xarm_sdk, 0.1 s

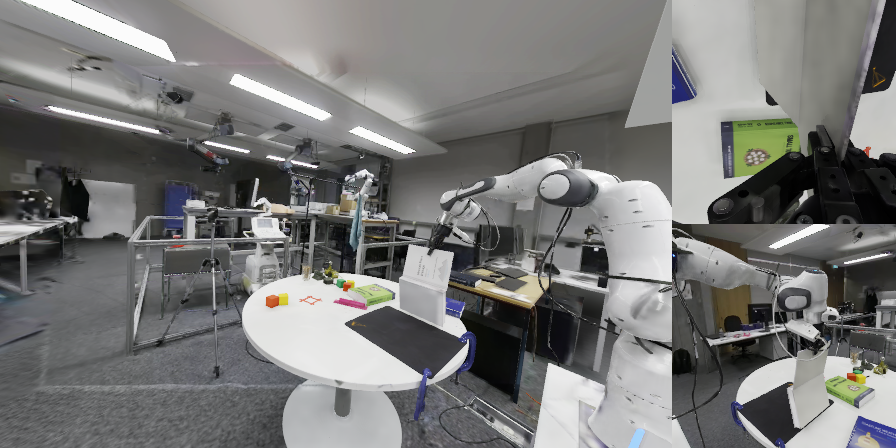R 637 -249 353, 29 24 -93, 0 97 25, 4. Camera 149 871 547, 74 -67 -7, -67 -74 8
arm.set_servo_cartesian([637.0, -249.2, 353.1, 165.0, 16.3, 175.4])
arm.set_gripper_position(39)

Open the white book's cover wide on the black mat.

arm.set_servo_cartesian([628.3, -251.0, 361.0, 163.2, 15.7, 175.8])
arm.set_gripper_position(2)
